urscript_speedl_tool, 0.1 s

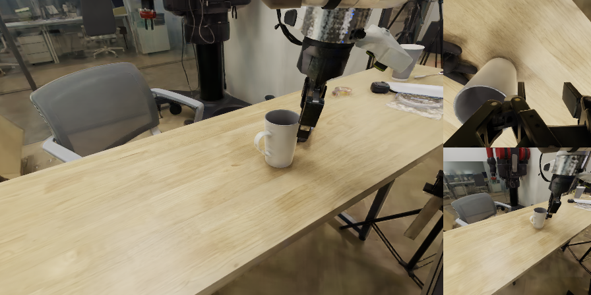R 150 241 416, -7 99 10, -30 7 -95, 42. Camera 391, -3 56 83, 100 6 0

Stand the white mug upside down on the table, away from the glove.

speedl(in_tool([-0.055, -0.059, 0.015, 0.00, -0.05, -0.03]), a=5)
rq_move(125)
